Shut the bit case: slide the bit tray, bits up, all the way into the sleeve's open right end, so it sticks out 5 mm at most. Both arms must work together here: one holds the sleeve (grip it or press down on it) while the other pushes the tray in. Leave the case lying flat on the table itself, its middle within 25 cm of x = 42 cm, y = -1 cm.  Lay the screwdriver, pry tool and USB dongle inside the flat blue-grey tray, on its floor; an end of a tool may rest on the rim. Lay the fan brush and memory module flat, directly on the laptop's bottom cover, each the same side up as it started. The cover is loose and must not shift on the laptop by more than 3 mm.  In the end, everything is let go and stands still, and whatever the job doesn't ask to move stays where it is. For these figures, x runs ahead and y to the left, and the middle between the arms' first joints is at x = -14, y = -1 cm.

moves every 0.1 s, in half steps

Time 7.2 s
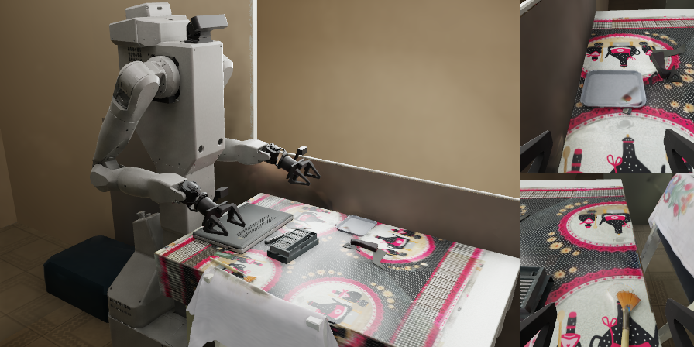C519 R480677630576536446442499418089e352664726 L555674736578536449445503417089e419665818

L516518482504500507479
L534530460509502513478
L545534445510502515489
L534506460504502507500
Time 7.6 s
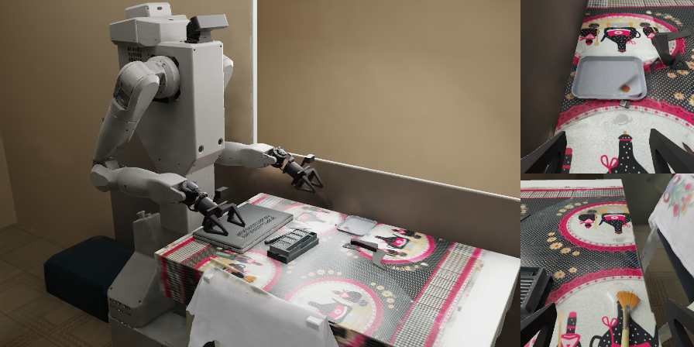C519 R480677630576536446442499418089e352664726 L560681730574546451444502417066e427669813

L531510464504502507480
L532532461508502512480
L538548453510502515490
L530514463504502507500
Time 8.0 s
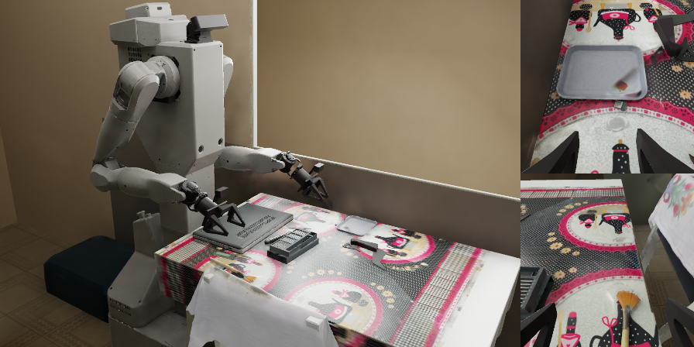C519 R480677630576536446442499418089e352664726 L565689723570555453444501417046e436672806

L530512465503500505490
L530530463507502510489
L532546459508502516494e561508468
L529520464504502509500
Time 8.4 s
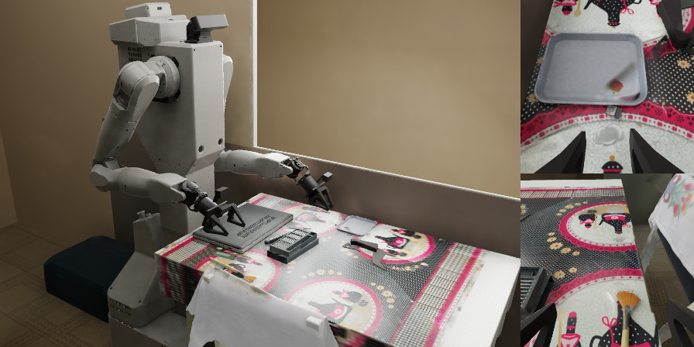C519 R480677630576536446442499418089e352664726 L570697717564563455443499418035e443673800

L525508473502502503500
L519516485
L514526488505502504500
L509522489505502504500
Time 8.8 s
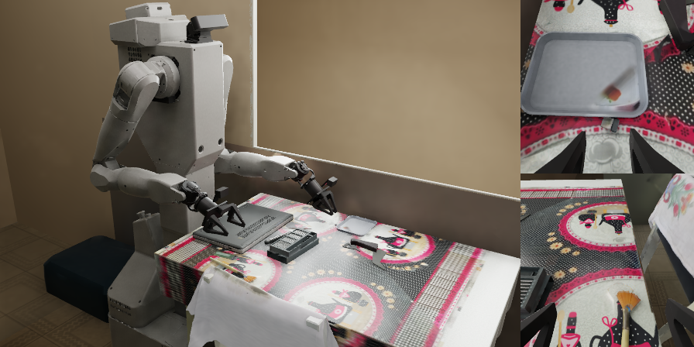C519 R480677630576536446442499418089e352664726 L572702714562565456443499418035e448674797

L511512488
L512504489500500500500
L508504490501500502500
L508506490e522500504
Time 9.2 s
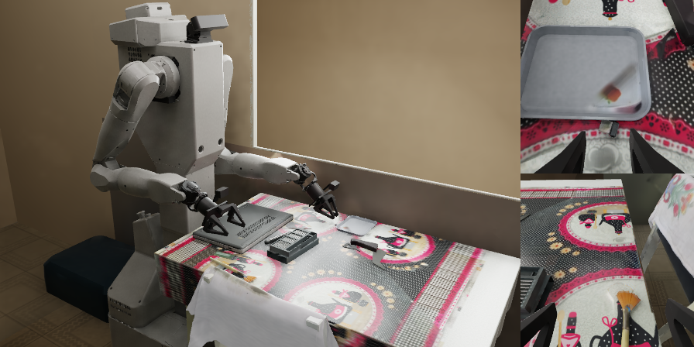C519 R480677630576536446442499418089e352664726 L574704713561567457444499417035e450674796

L509506489503502501500e523500506
L508504490
L512496499
L506492498
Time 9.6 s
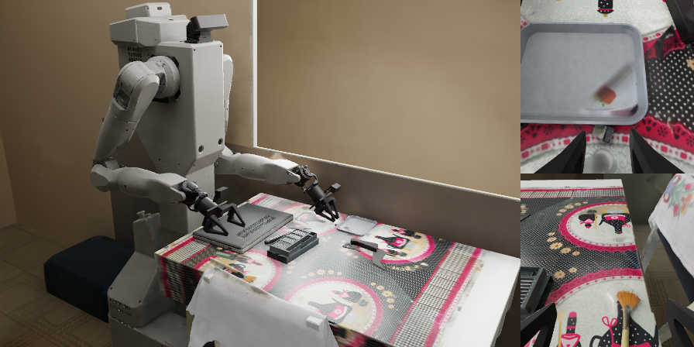C519 R480677630576536446442499418089e352664726 L574706711560568457443499418035e452674796

L504492499
L504492499
L504494499
L502496499
hold
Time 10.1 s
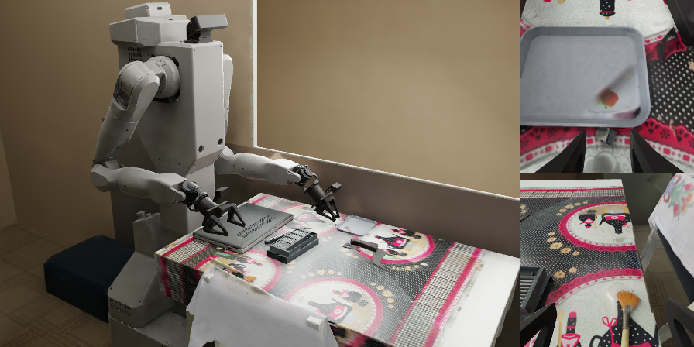C519 R480677630576536446442499418089e352664726 L575705711560567457443500418035e453674796

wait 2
L503518501496500498500
L508536502494500495500
L504540502
L499534506
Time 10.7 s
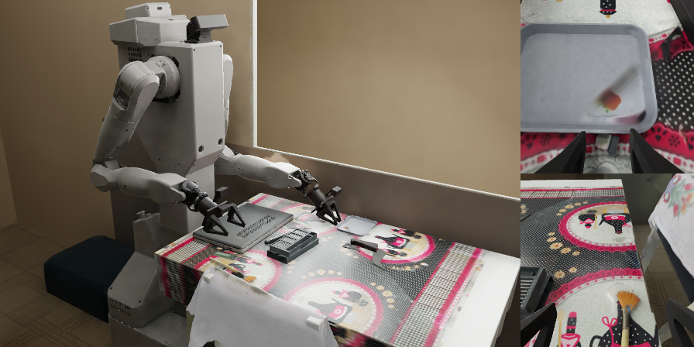C519 R480677630576536446442499418089e352664726 L576710711562565456443499418035e453674796

L497516502500500500495
L498506501500500500495
L499502503500500500492
L498502501500500500492
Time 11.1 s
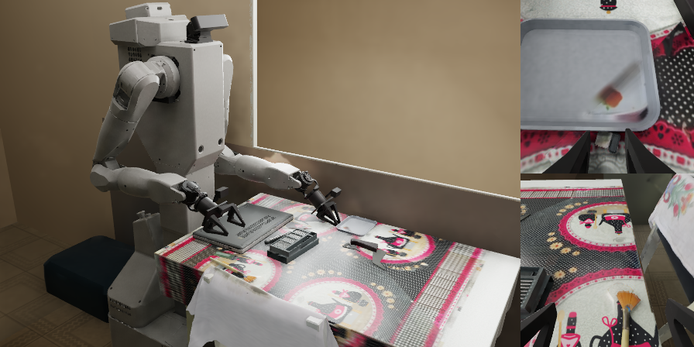C519 R480677630576536446442499418089e352664726 L576710711562564456442499418025e453674796

L498504501500500500492
L498504501501498502492
L498502501500498500492
L499500498500500500492
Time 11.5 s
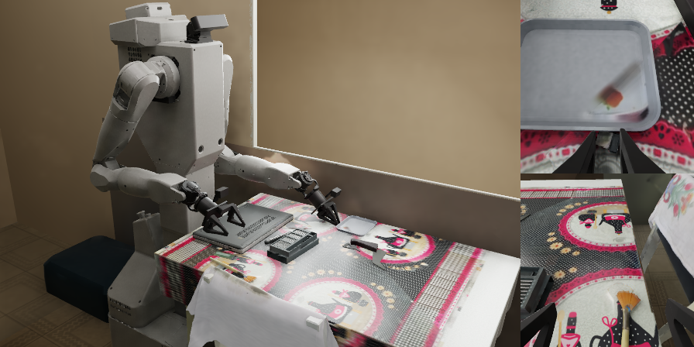C519 R480677630576536446442499418089e352664726 L576710711562564456443499418019e453674796

L498502501500500500495
L501502502500500500495
L485462510500500500506
L472426519
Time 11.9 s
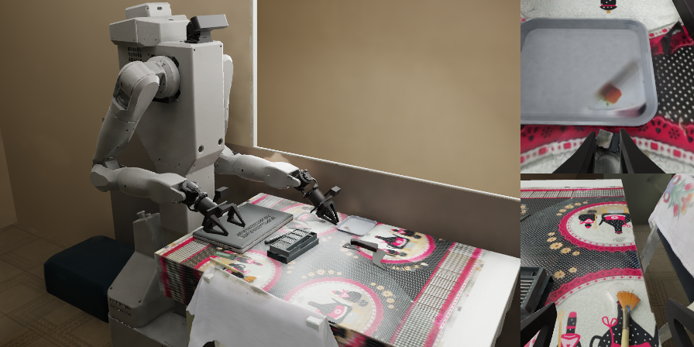C519 R480677630576536446442499418089e352664726 L574707712562565456442499418019e452674797

L478438515
L495476506
L499506503
hold
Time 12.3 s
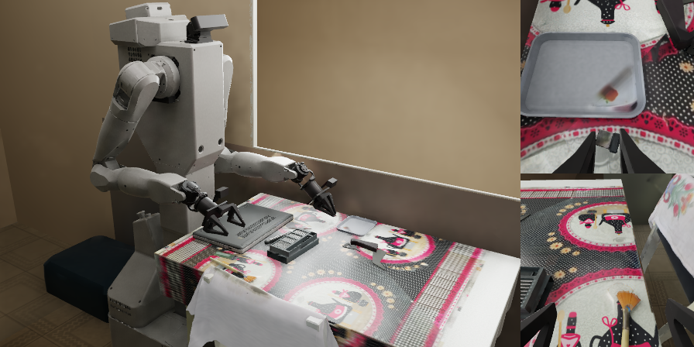C519 R480677630576536446442499418089e352664726 L572701713563564455442499418019e449674799

hold
hold
R498514494507504510481 L523498480502498503500
R496526491514508517481 L542498459504498507500
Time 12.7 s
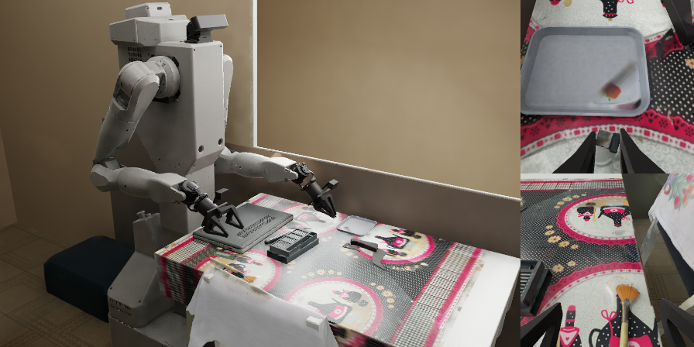C519 R479679630573542446441498419074e353664726 L574704713561567458443500418019e451674797

R499522488513508515490 L551488446
R503530486517510518479 L542502452498500501500
R498548482523512523479 L527534465
R498560479524514525474e549520476 L510550486
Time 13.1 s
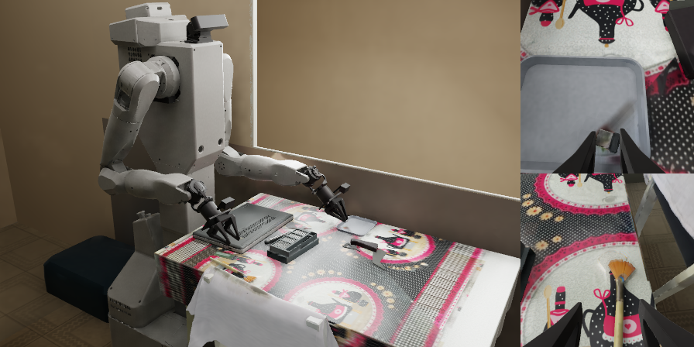C519 R478688628561560448436500424043e361667725 L583706705561567458444499417019e460674789

R501560480523514523486e549520472 L497542495
R500566483518510519493 L497514495500500500514
R503562486515508514500 L498502494500500500513e508500512
R500554490512506511500 L497498495500500500508e509500513
